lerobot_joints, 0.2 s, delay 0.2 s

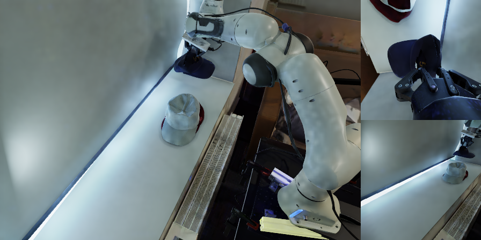R joints -31 51 -16 -62 24 128 40, 659 -533 201, 31 -10 -95, 95 -3 31, 36. Camera 267 507 905, 27 -61 -75, -91 -41 0
{"j1.pos": -31.1, "j2.pos": 51.4, "j3.pos": -15.9, "j4.pos": -62.0, "j5.pos": 24.5, "j6.pos": 128.1, "j7.pos": 40.1, "grip.pos": 41}

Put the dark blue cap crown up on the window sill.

{"j1.pos": -30.9, "j2.pos": 51.0, "j3.pos": -15.9, "j4.pos": -63.0, "j5.pos": 24.5, "j6.pos": 128.5, "j7.pos": 39.9, "grip.pos": 0}
